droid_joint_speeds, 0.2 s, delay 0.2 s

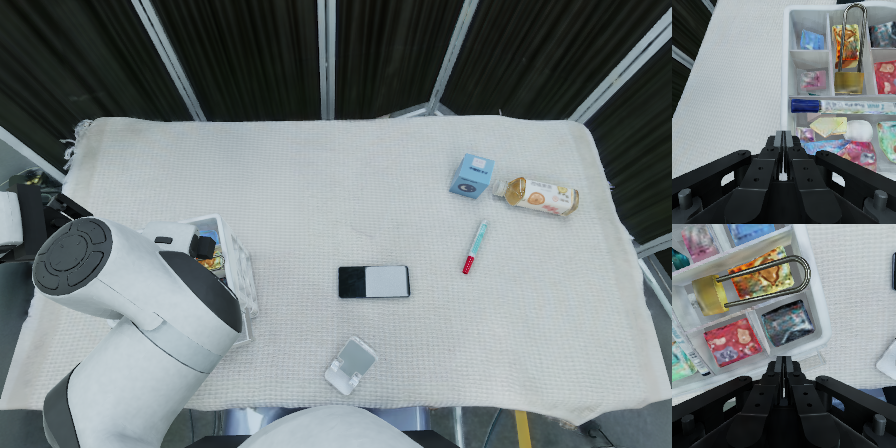R joints 32 3 20 -125 -1 128 14, 337 175 231, 1 0 -100, -11 -99 0, 1. L joints -43 -36 64 -147 2 139 52, 457 335 267, 30 -43 -85, -95 -22 -23, 1. Camera 243 -39 851, 36 -1 -93, -2 -100 1

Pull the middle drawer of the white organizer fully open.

[0.13, -0.05, 0.13, -0.19, -0.33, 0.33, -0.02, 1.00, 0.06, -0.03, -0.05, -0.05, 0.02, 0.00, -0.02, 1.00]
